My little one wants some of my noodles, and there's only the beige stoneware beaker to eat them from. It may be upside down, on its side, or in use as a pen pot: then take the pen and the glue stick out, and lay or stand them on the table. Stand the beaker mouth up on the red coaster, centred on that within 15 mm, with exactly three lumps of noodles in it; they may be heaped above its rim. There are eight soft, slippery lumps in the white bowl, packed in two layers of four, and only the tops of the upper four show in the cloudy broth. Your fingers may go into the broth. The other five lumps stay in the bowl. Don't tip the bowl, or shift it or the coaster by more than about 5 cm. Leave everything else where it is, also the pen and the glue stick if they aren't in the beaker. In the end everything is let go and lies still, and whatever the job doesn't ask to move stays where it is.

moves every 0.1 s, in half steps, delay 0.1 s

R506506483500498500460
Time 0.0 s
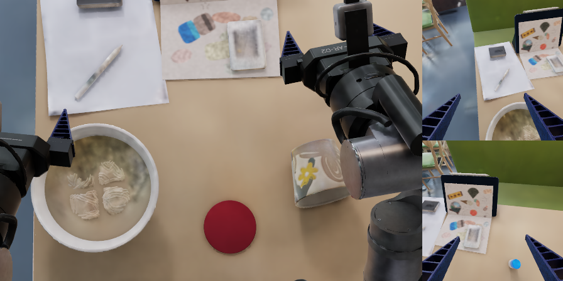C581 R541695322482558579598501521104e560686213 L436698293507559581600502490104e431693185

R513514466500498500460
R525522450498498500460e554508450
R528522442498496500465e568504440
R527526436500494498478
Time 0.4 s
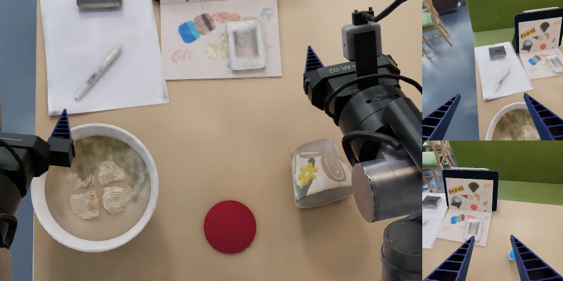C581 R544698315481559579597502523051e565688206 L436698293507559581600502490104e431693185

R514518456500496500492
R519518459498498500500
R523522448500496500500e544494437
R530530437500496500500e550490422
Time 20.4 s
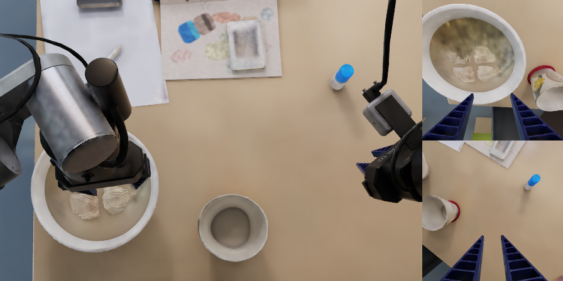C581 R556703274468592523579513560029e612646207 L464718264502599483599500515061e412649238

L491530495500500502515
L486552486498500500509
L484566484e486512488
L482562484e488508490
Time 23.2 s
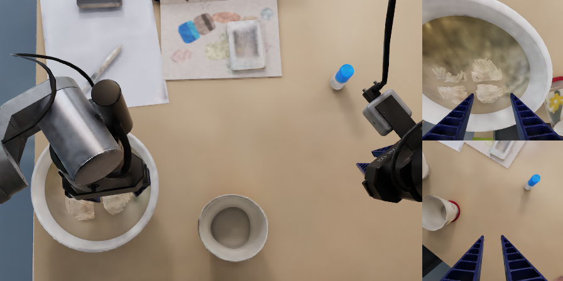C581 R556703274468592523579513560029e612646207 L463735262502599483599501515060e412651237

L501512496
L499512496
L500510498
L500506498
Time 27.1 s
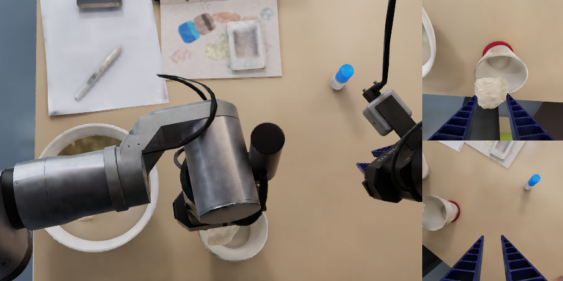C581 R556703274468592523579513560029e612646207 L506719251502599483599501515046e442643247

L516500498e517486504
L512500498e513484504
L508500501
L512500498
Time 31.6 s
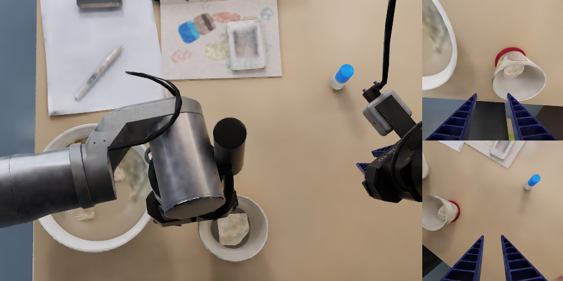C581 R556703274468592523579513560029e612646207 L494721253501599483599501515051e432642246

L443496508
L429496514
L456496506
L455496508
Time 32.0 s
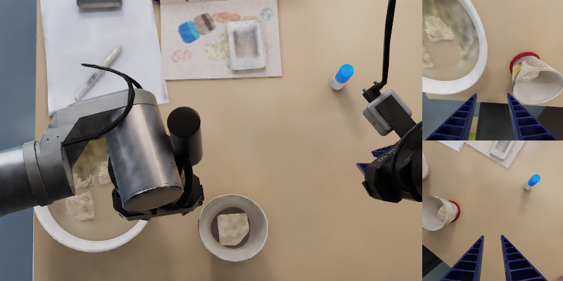C581 R556703274468592523579513560029e612646207 L483721255501599483599501515051e422641245

L441496510
L427496514e447500479
L456496506e468504484
L457496508
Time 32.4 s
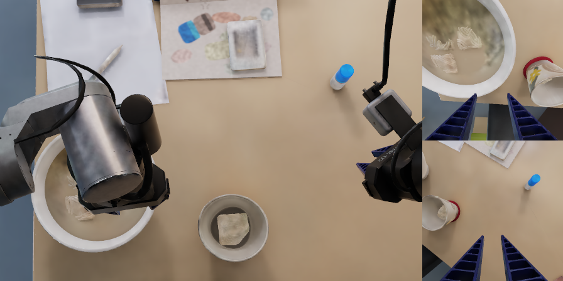C581 R556703274468592523579513560029e612646207 L471720257501599483599501515051e413640241

L441496510
L431496514
L457498508
L465498507
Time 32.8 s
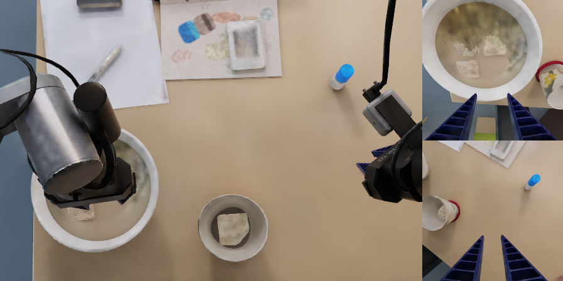C581 R556703274468592523579513560029e612646207 L459720259501599483599501515051e405638238

L465498507
L465496507
L475496506
L479498507
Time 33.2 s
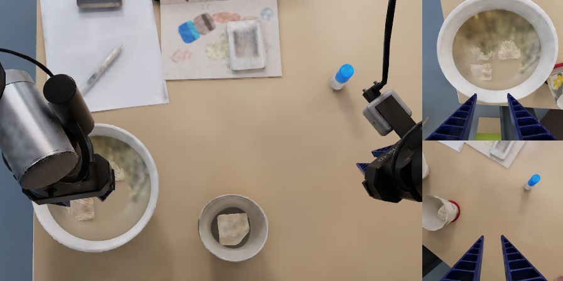C581 R556703274468592523579513560029e612646207 L453719260501599483599501515051e401637236

L484498504
L486498504
L488498504
L488498504
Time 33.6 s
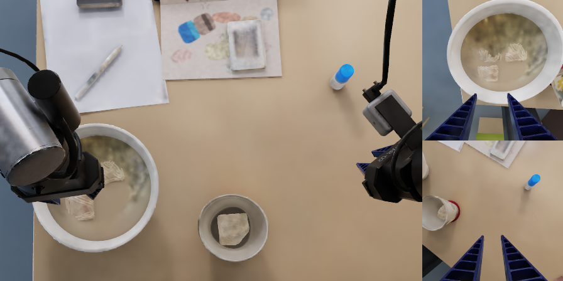C581 R556703274468592523579513560029e612646207 L449719260501599483599501515051e399636234

L490498503
L490498503
L492498503
L496500503
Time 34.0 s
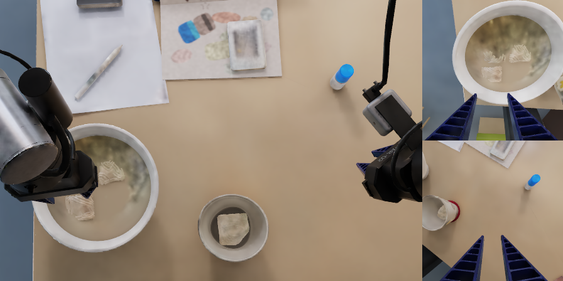C581 R556703274468592523579513560029e612646207 L447719261501599483599501515051e398636234

hold
hold
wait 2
L500526500500500500510
L500552498500500500510
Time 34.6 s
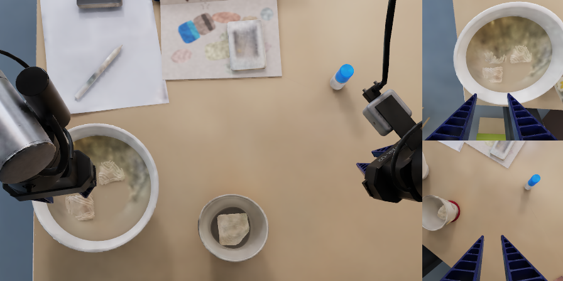C581 R556703274468592523579513560029e612646207 L446720261502599483599501515052e398637233

L499542492498502500506
L499534492
L501536496
L501538490
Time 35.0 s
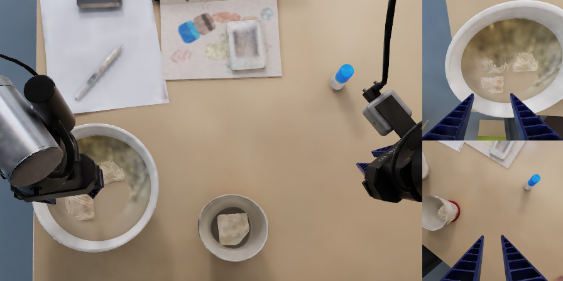C581 R556703274468592523579513560029e612646207 L446727261502599484599501514060e399640233

L499530492
L499524494
L499518494
L501516496
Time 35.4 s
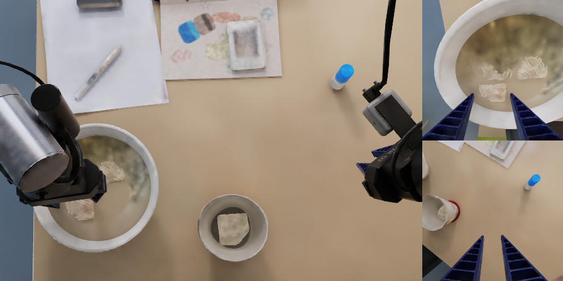C581 R556703274468592523579513560029e612646207 L446734260502599483599501514060e400643233

L501514496
L501514496
L499514496
L499512496
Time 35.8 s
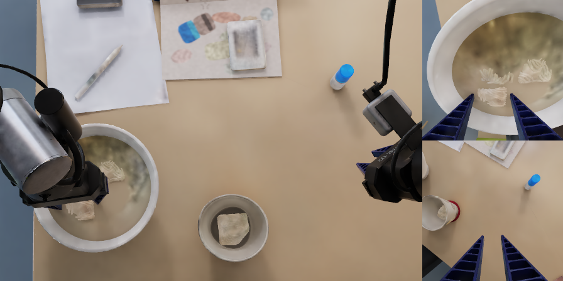C581 R556703274468592523579513560029e612646207 L447736259502599483599501514060e400645232

L499508496
L500506498
hold
hold
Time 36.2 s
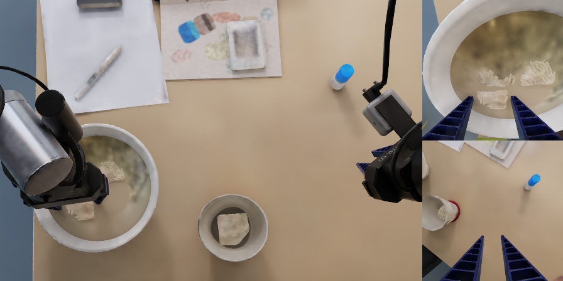C581 R556703274468592523579513560029e612646207 L446737259502599483599501514060e400645232

hold
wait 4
L500500500500500500474
L500500500500500500474
L500500500500500500486
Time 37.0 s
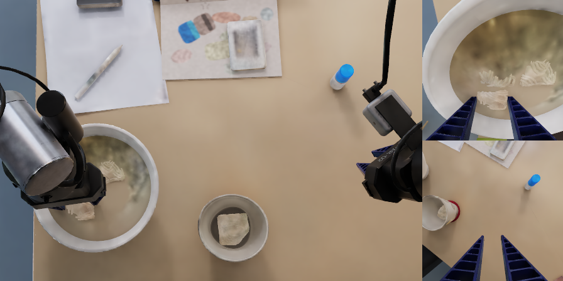C581 R556703274468592523579513560029e612646207 L446738259501599483599501514049e401645232

L500500500500500500489
L500500500500500500489
L500500500500500500489
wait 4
L500476500
L500454500
L505416503502498500490
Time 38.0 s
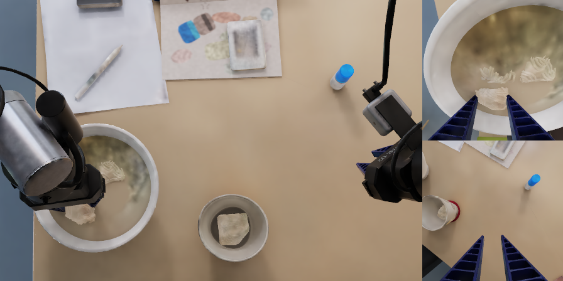C581 R556703274468592523579513560029e612646207 L446735258501598482599501514046e400644233

L508392503
L535416503502490500490
L556450498502480500490
L567466489500480498490
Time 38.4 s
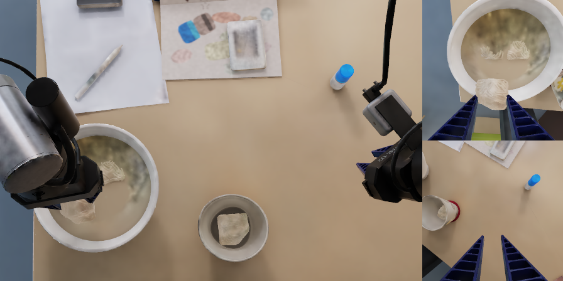C581 R556703274468592523579513560029e612646207 L451719258502598483598502521046e399637234

L568478493500478500490
L572490492500478500490
L571496490502478500490e535522517
L546498494502486500490e521518509
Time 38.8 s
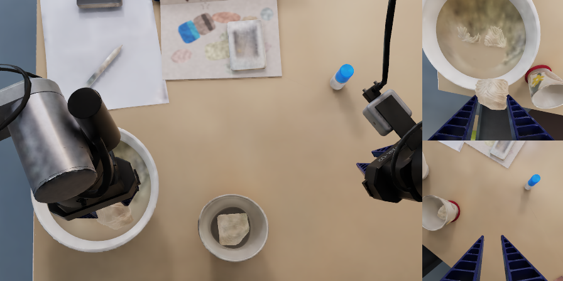C581 R556703274468592523579513560029e612646207 L465715256505598483593502538046e405638238

L549498491500486498490
L561498491500478500490
L574496492500476500490
L546498496500484500490
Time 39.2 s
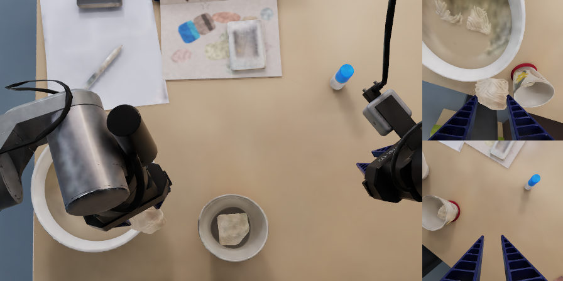C581 R556703274468592523579513560029e612646207 L477715254508598484586501551046e411641240

L546498496502486500490
L560500494502478500490
L573498488500478498490
L546498494500484500490
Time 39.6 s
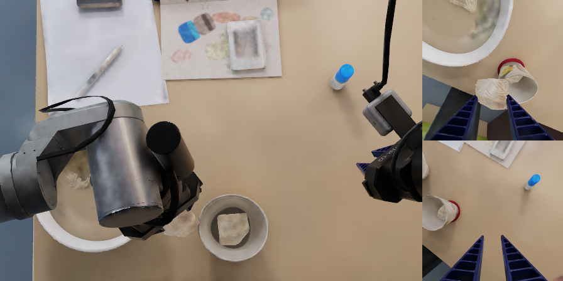C581 R556703274468592523579513560029e612646207 L487715253510599486579501561046e417642243

L546500496500484500490
L560504494500478500490
L573504488500478500490e555522504
L546502494500486500490e536518501
